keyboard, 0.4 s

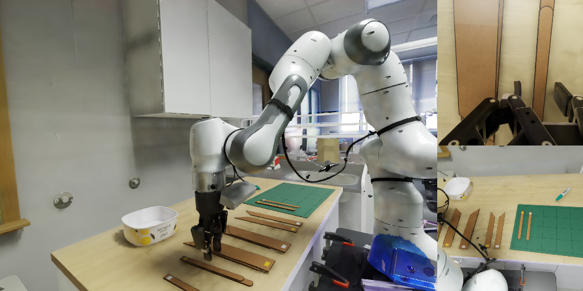R -28 316 536, 2 100 -1, -51 0 -86, 39. Camera 362, 0 7 100, 100 4 0

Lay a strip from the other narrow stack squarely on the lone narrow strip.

> f9
